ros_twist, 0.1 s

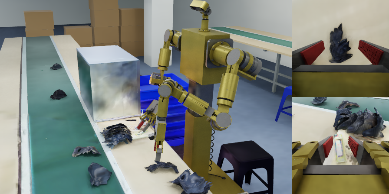R 427 62 44, 73 30 -61, 38 -93 1, 39. L 474 423 64, 9 -4 -100, -29 -96 1, 82. Camera 990 1676 870, -32 -88 -34, -94 34 0

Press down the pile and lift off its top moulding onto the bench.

right_twist: {linear: {x: 0.035, y: -0.012, z: 0.118}, angular: {x: -0.09, y: 0.19, z: 0.07}}
right_gripper: {position: 0.041}
left_twist: {linear: {x: 0.079, y: -0.218, z: 0.040}, angular: {x: -0.26, y: -0.13, z: 0.31}}
left_gripper: {position: 0.083}
